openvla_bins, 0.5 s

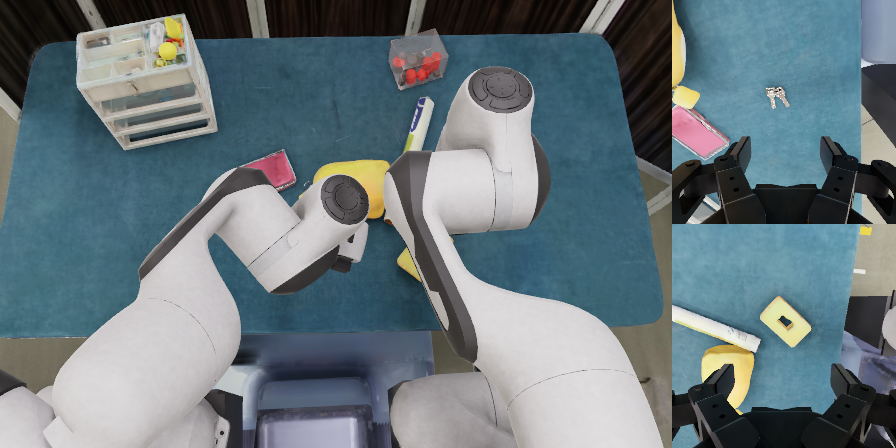R 179 -39 938, 0 33 94, 9 94 -33, 85. L -87 44 1040, -30 23 92, -23 92 -31, 62. Camera 1169, 1 -33 -95

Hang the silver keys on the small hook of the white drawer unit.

128 128 128 128 128 128 255 136 139 170 132 123 140 186
